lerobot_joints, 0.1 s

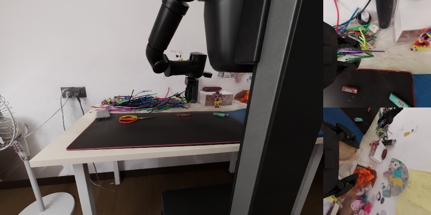R joints 32 -9 -59 -140 -1 42 77, 274 -446 238, 75 29 -59, 39 -92 4, 92. L joints -40 22 -74 -101 -64 70 -93, 412 72 55, 18 4 -98, -98 6 -18, 32. Camera -512 370 291, 95 -12 -29, -13 -99 0
{"right_j1.pos": 31.7, "right_j2.pos": -8.5, "right_j3.pos": -59.3, "right_j4.pos": -140.0, "right_j5.pos": -0.8, "right_j6.pos": 42.5, "right_j7.pos": 76.9, "right_grip.pos": 100, "left_j1.pos": -39.7, "left_j2.pos": 22.0, "left_j3.pos": -74.4, "left_j4.pos": -101.4, "left_j5.pos": -64.4, "left_j6.pos": 69.8, "left_j7.pos": -92.8, "left_grip.pos": 34}

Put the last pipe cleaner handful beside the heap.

{"right_j1.pos": 31.7, "right_j2.pos": -8.5, "right_j3.pos": -59.3, "right_j4.pos": -140.0, "right_j5.pos": -0.8, "right_j6.pos": 42.5, "right_j7.pos": 76.9, "right_grip.pos": 100, "left_j1.pos": -38.0, "left_j2.pos": 21.4, "left_j3.pos": -73.6, "left_j4.pos": -99.7, "left_j5.pos": -63.1, "left_j6.pos": 68.8, "left_j7.pos": -89.9, "left_grip.pos": 0}
